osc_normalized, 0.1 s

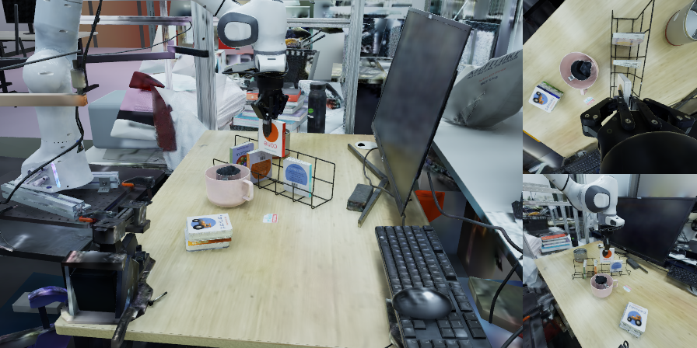R 600 80 194, 0 3 -100, 53 85 3, 14. Camera 807 -1153 569, -17 91 -38, 98 18 0

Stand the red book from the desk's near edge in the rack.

[0.001, -0.001, -0.088, 0.000, 0.000, 0.000, 1.00]
